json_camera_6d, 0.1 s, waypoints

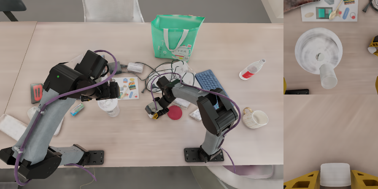R 58 111 846, -56 66 49, -58 -74 33, 27. L -154 -3 615, 12 14 98, 99 -12 -11, 87. Camera 850, 1 -38 -93
{"right": {"position": [0.058, 0.111, 0.846], "rotation": [-0.583, 0.103, -0.806, -0.584, -0.742, 0.328], "gripper": 0.027}, "left": {"position": [-0.154, -0.003, 0.615], "rotation": [-0.104, -0.983, 0.153, 0.987, -0.121, -0.106], "gripper": 0.087}}

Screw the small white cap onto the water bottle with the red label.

{"right": {"position": [0.060, 0.063, 0.801], "rotation": [-0.565, 0.018, -0.825, -0.439, -0.853, 0.282], "gripper": 0.017}, "left": {"position": [-0.096, -0.033, 0.610], "rotation": [-0.105, -0.987, 0.125, 0.916, -0.145, -0.373], "gripper": 0.075}}
